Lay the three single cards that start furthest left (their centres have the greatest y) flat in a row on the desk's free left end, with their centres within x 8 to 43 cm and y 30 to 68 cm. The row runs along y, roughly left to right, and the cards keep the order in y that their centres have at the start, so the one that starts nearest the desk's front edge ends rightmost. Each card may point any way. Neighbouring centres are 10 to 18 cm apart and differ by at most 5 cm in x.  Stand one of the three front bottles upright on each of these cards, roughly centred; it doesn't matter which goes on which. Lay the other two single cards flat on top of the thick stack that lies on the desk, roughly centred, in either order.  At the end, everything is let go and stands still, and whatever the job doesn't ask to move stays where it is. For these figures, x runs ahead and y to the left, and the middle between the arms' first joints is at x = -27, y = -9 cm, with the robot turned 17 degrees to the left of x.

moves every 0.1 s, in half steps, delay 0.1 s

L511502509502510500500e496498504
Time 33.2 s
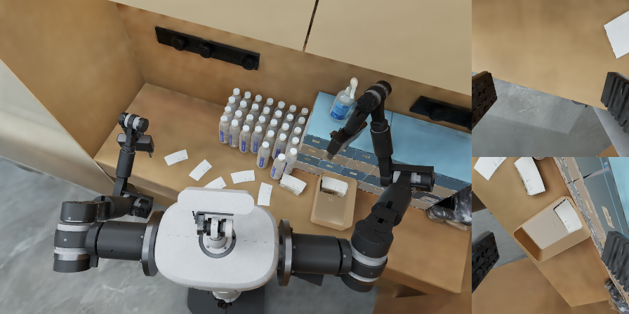C561 R602752389499600496578503562080e647744358 L390814418497600499600503495080e385794352

R504502498 L542508533504536500500e491490515
R504502498 L580518553504566500500e482482529
L604532557504584500500e474474538
L613546547502594502500e469470540
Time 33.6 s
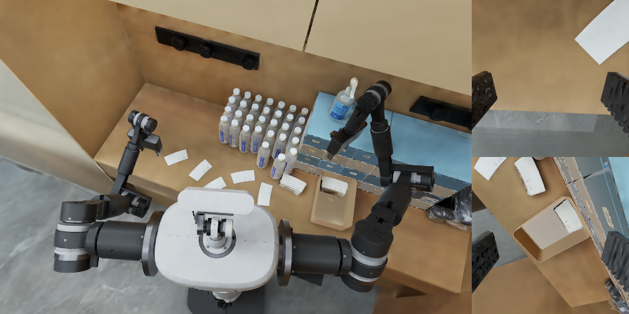C561 R602752389499600496578503562080e647744358 L402818425499600502592502460080e382792355

L608558525500594502500e471468540
L589564506496582502500e472470536
L562558494494560502500e480474527
L532534494496534502500e489484517
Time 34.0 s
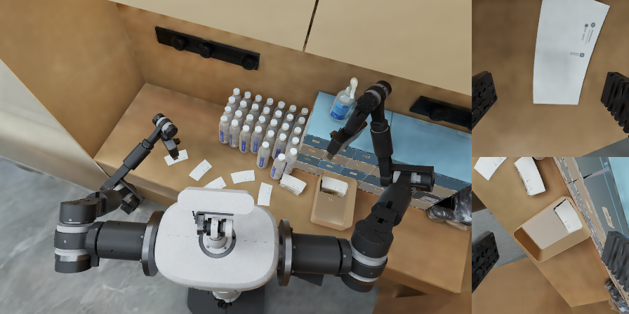C561 R602752389499600496578503562080e647744358 L423831430501600500549500413080e376786362

L510510499500512502500e496494506
hold
L504496502
L506496502
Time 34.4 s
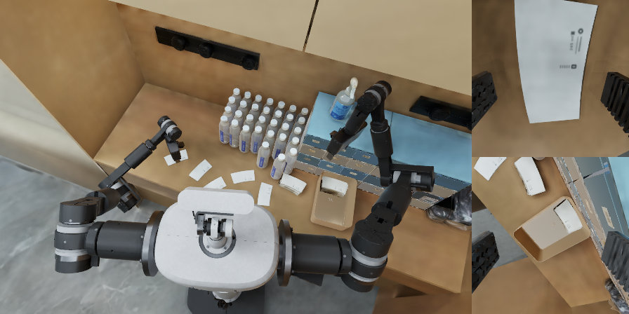C561 R602752389499600496578503562080e647744358 L426834429499600499539499408080e375784364

L504498500
L502498500
hold
L502504500
L500508498
L500510498
L500510498
L500508498
L498506498
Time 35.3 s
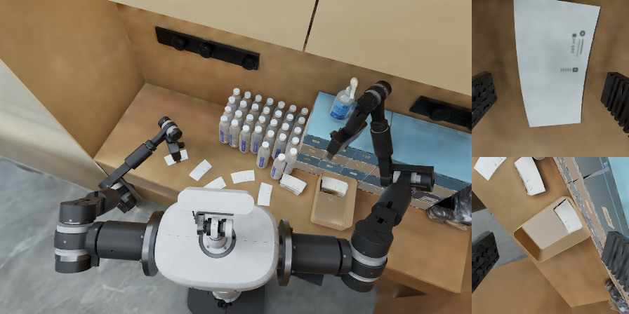C561 R602752389499600496578503562080e647744358 L426835429500600500539500408080e375784364

L500506498
L500508498
L500506500
L498504500
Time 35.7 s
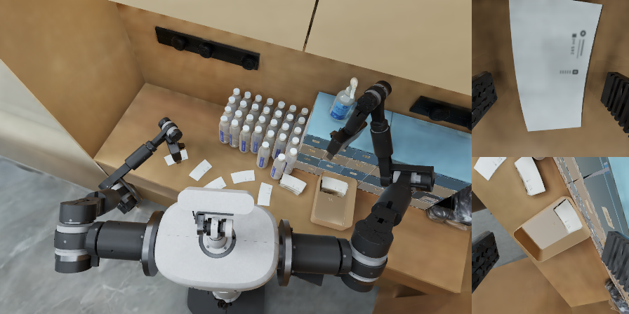C561 R602752389499600496578503562080e647744358 L426836429500600500539500408080e375785363

L500504498
L500506498
L500506498
L500504498
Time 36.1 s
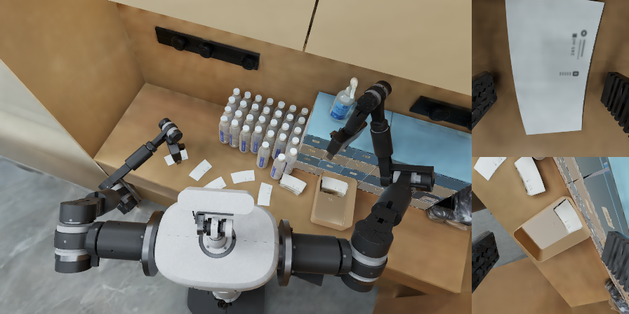C561 R602752389499600496578503562080e647744358 L426837429500600500539500408080e375785363

L498504500
L498506500
L500506498
L500504498
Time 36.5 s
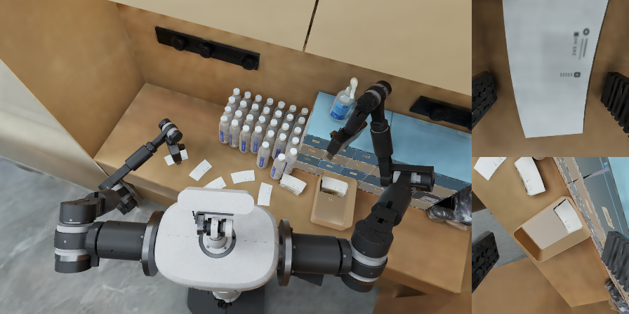C561 R602752389499600496578503562080e647744358 L426838429500600500539500408080e375785363

hold
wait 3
L500504500
L500508500
L500506500500500500472
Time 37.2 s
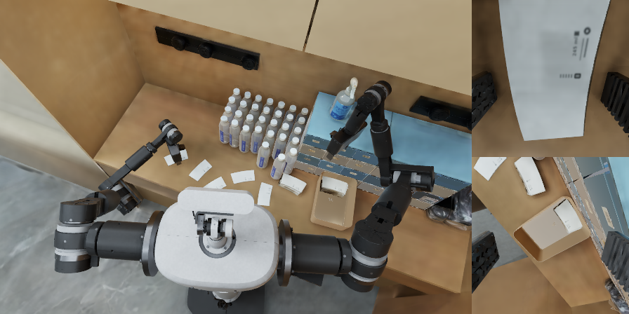C561 R602752389499600496578503562080e647744358 L426839428500600500539500408080e375786363

L500502500500500500472
L500502498500500500486
L500502500500500500492
L500502500500500500493
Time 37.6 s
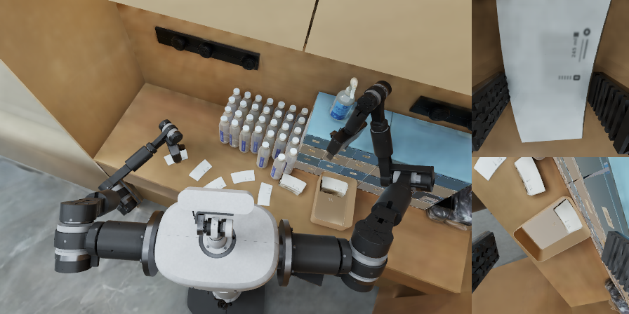C561 R602752389499600496578503562080e647744358 L426840429500600500539500408060e375786362

L500500498500500500493
L500488498
L500478500
L500472502
L500470502
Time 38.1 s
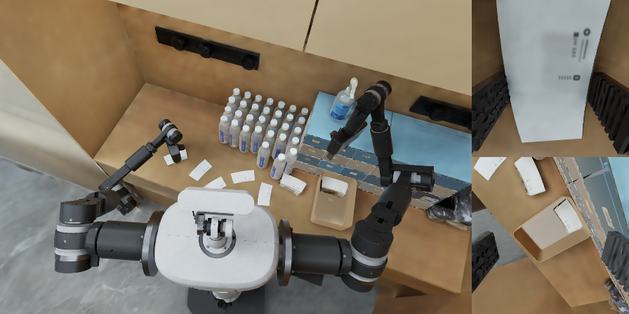C561 R602752389499600496578503562080e647744358 L426838428499600500539500408060e375786363

L500470502
L500482502
L502494502
hold
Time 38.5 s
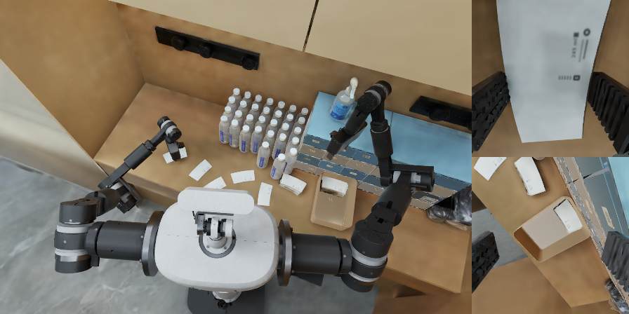C561 R602752389499600496578503562080e647744358 L426833428500600500539500408060e374784364

hold
L469502518500486500490e488494503
L392508559498452502490e461480511
L304508595498416504490e431462515
L252496603500398502490e415452516
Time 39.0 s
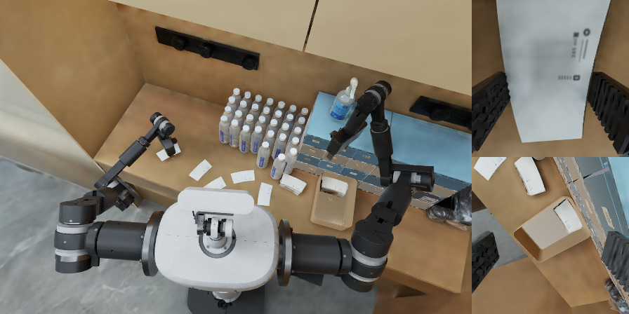C561 R602752389499600496578503562080e647744358 L411834436499600499561499421060e369782365

L263486578502408500490e420454509
L339488543502440500490e446468506
L431492517500476500490e478486501
L486496503
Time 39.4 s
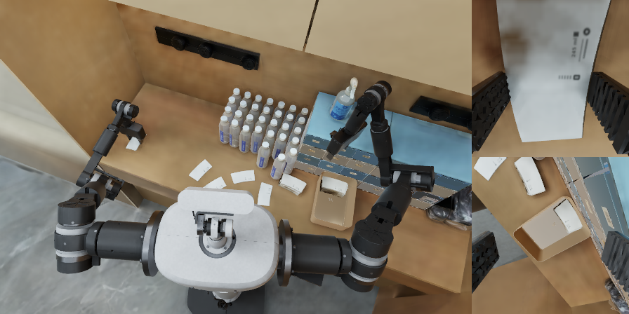C561 R602752389499600496578503562080e647744358 L371833450500600499593500464059e356774367

hold
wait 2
L500512500
L500522500
L500526500
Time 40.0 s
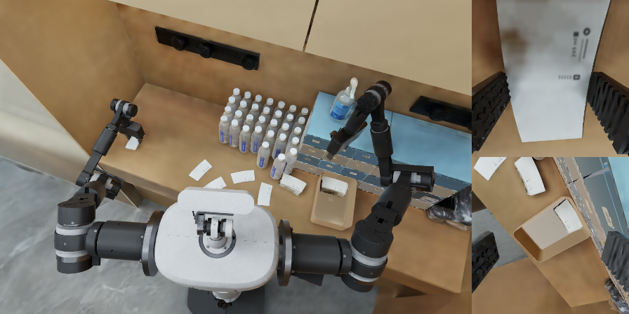C561 R602752389499600496578503562080e647744358 L371833450500600500594500465059e356774367

L500524498
L500520498
L500512498
L502508498
